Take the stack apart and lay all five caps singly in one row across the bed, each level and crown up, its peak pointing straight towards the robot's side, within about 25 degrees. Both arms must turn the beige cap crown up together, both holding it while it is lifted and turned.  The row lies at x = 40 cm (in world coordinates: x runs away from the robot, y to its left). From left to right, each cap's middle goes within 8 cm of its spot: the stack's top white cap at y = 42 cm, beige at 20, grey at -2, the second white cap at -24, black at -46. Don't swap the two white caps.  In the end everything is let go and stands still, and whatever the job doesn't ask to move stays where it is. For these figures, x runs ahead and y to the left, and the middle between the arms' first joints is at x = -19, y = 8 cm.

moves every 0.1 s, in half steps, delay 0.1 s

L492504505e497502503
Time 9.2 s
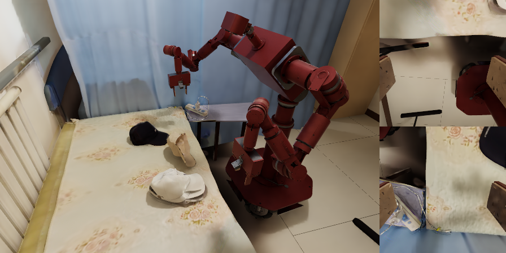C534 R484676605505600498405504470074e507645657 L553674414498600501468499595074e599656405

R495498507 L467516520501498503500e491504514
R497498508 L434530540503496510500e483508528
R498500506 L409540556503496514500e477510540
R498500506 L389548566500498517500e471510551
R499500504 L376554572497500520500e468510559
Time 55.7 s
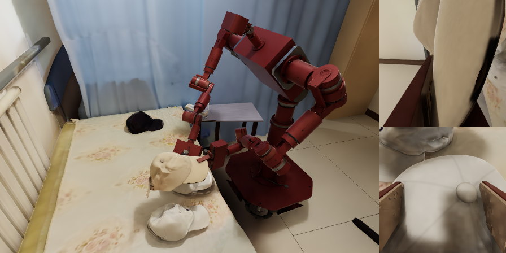C534 R488715463467563430410500543056e529651582 L509683445416491447492600496006e576649426

R499502497
R499502497
R497502497501500498500
R497502497e490488492
R499500497500500500460
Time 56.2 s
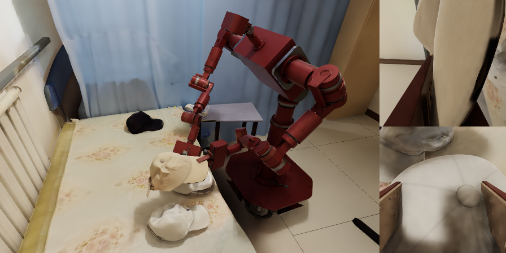C534 R487716463468564430410501543056e529649580 L509683445416491447492600496006e576649426

R500500500500498500460
R500500500500500500470
R500500500500500500474
R502500501500500500474
R499500502500500500474
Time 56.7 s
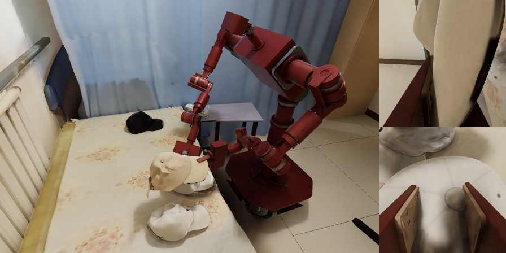C534 R487715462468564430410501543028e528648580 L509683445416491447492600496006e576649426

hold
hold
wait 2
R491498507
R482496515
R481496518
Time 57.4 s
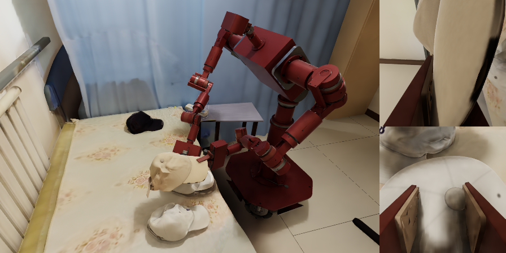C534 R487715463468564430409502542028e527649581 L509683445416491447492600496006e576649426

R481496518 L499500502
R481500518
R480500520
R480500520502498501490
R481500518
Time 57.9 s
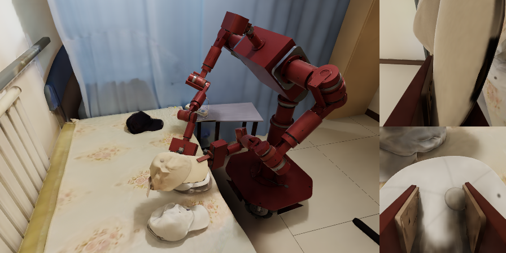C534 R482714468468564430409501542028e523650586 L509683445416491447492600496006e576649426

R481500518
R481500518500498500490
R479500518
R481500518
R481500518 L492506505499500497495
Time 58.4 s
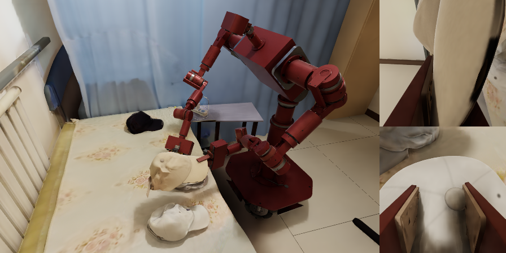C534 R476715473469564430409501541028e519650590 L509683445416491447492600496006e576649426

R478500520500498500490 L485514512498500495495
R480500520 L484518513498500495495
R481500518 L485516512499500496495
R481500518500498500490 L485516512498502493495
R481498518 L484518513498502493495
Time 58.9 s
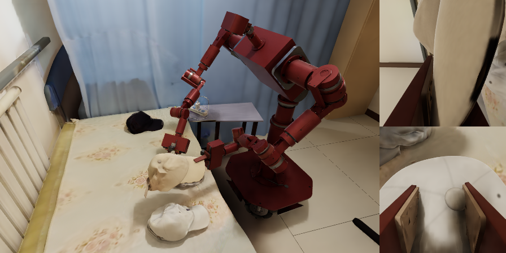C534 R471715478470564429408501540028e516649595 L505686448415494447496600494006e575650430

R481498518 L484518513498500495495
R481500518 L484516513498502495495
R480500520500498500490 L484516513498502495495
R480500520 L485516512498500493495
R481500518 L484518513498500493495
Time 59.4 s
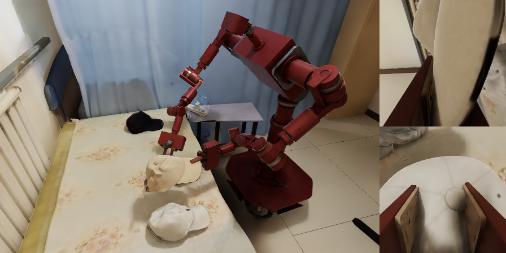C534 R466714482471564429408501538028e513649599 L501691452414498448502600492006e574650434

R481500517500498500490 L485516512498502495495e510512512
R481500518 L487516512498502495495e511512510
R480500520 L486518514498500495495
R480500520500498500490 L484518515498500493495
R481500517 L486516514498502493495
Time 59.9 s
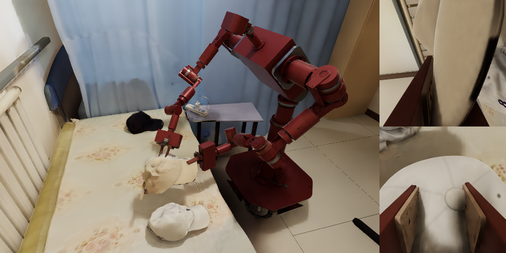C534 R461714487472564428407501537028e511649602 L497696455414501449508599490006e575652438

R481500518 L487516512
R480500520 L485518512498500495495
R480500520 L486520514498502493495
R481498517500498500490 L486516514498502493495e512510515
R481500518 L486516514498500495495e513512517
